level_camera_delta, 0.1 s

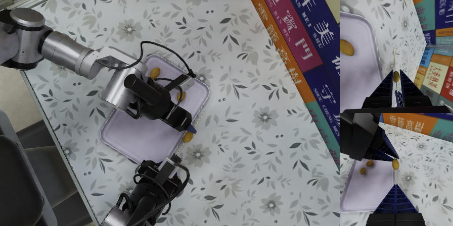R 20 1213 -66, 39 69 60, 83 1 -55, 2. L 68 1213 13, 62 71 -34, 59 -71 -39, 21. Camera 1307, 1 100 5, 100 -1 0

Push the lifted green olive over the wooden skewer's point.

R500500500500500500498 L501500500500500500494
